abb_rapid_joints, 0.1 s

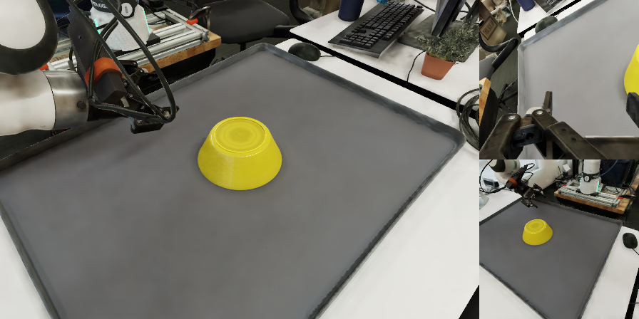R joints -41 36 1 -111 43 89 54, 434 -114 122, -3 93 -37, 88 -15 -45, 76. Camera 920 -354 475, -52 46 -72, 66 75 1
MoveAbsJ [-40.7,36.3,1.4,-111.5,43.3,89.2,53.9], vmax, fine, tool0;
g_MoveTo 76.1;

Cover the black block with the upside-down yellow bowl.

MoveAbsJ [-41.0,34.9,1.2,-112.6,43.1,87.2,55.9], vmax, fine, tool0;
g_MoveTo 87.3;
